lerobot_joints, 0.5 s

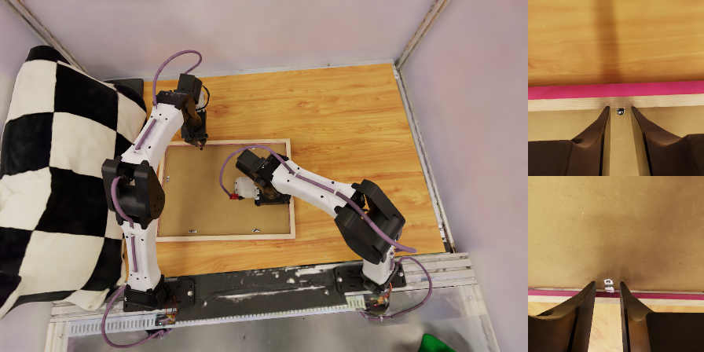R joints 46 116 82 -57 0 -41, 254 -77 25, -2 -2 -100, 100 -6 -2, 22. L joints -15 137 119 -59 -3 -12, 467 181 34, 21 -1 -98, -6 -100 0, 18. Camera 59 -8 844, 32 -2 -95, -8 -100 -1
{"right_j1.pos": 45.9, "right_j2.pos": 116.3, "right_j3.pos": 82.0, "right_j4.pos": -57.4, "right_j5.pos": 0.4, "right_j6.pos": -40.9, "right_grip.pos": 24, "left_j1.pos": -14.9, "left_j2.pos": 137.2, "left_j3.pos": 118.8, "left_j4.pos": -59.5, "left_j5.pos": -2.7, "left_j6.pos": -11.5, "left_grip.pos": 20}

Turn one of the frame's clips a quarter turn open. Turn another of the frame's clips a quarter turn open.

{"right_j1.pos": 46.2, "right_j2.pos": 116.9, "right_j3.pos": 81.3, "right_j4.pos": -55.1, "right_j5.pos": 0.7, "right_j6.pos": -40.1, "right_grip.pos": 13, "left_j1.pos": -14.7, "left_j2.pos": 138.2, "left_j3.pos": 118.0, "left_j4.pos": -59.1, "left_j5.pos": -1.9, "left_j6.pos": -10.9, "left_grip.pos": 12}
